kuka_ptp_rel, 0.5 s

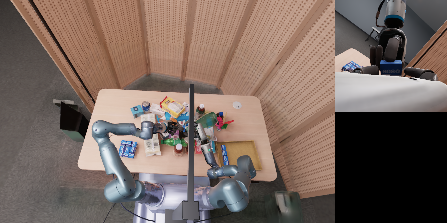R joints 36 -108 9 -77 -85 88 38, 389 -39 295, -3 99 11, 79 -4 61, 42, tips -28 92 114, -46 131 134, -46 75 91, -54 66 72, -70 68 55. L joints -67 -69 -44 -107 -63 45 27, 389 -26 293, 3 -99 -11, 61 11 -78, 32, tips -4 93 118, 12 124 139, 18 75 88, 38 80 89, 57 85 83. Camera -96 35 1308, 51 3 -86, 7 -100 1

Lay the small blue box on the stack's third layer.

R: PTP_REL {A1 -2.16, A2 2.74, A3 -0.62, A4 -2.52, A5 0.91, A6 -0.13, A7 0.35}
R: GRIP(49.9)
L: PTP_REL {A1 2.82, A2 3.10, A3 0.15, A4 -1.92, A5 0.02, A6 -1.41, A7 2.23}
L: GRIP(11.9)
